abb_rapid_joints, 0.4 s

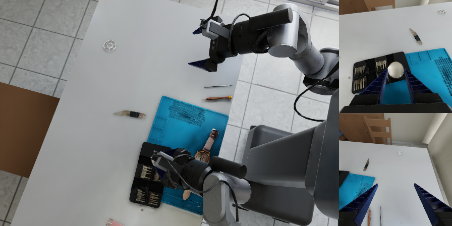R joints -10 -8 -6 -138 -14 86 -93, 435 -228 155, 80 10 -59, 14 -99 3, 103. L joints -46 55 -65 -121 11 69 12, 439 135 53, 71 -11 -70, -16 -99 0, 49. Camera 395 175 972, 6 -21 -98, -96 -28 0
T_ROB_R: MoveAbsJ [-9.6,-8.4,-6.3,-138.2,-13.5,86.5,-93.0], vmax, fine, tool0;
T_ROB_R: g_MoveTo 103.4;
T_ROB_L: MoveAbsJ [-45.8,55.1,-65.0,-120.7,10.7,68.6,11.8], vmax, fine, tool0;
T_ROB_L: g_MoveTo 48.8;

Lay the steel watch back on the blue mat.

T_ROB_L: MoveAbsJ [-36.4,57.8,-69.3,-129.8,-1.1,72.2,6.3], vmax, fine, tool0;
T_ROB_L: g_MoveTo 45.3;
